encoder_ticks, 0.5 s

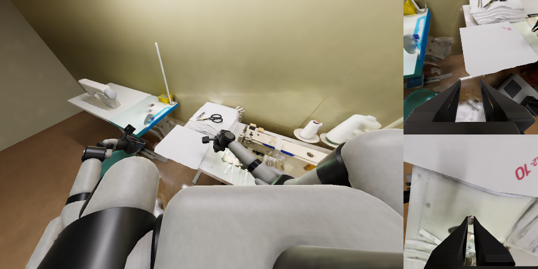R joints -4 9 -33 -97 -70 40 -86, 496 -22 39, 1 18 -98, 100 -10 0, 10. L joints 21 47 35 -107 11 25 -67, 475 433 148, 58 -44 -68, -61 -79 -1, 39. Torso joints 693. Base. Camera 63 61 669, 68 2 -74, 0 -100 -2
2000,2152,1669,940,1250,2501,1074,10,2288,2584,2451,826,2172,2331,1288,39,693,0,0,2048

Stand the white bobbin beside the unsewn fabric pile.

1947,2112,1672,1051,1275,2519,1123,0,2288,2584,2451,827,2172,2331,1288,40,693,0,0,2048
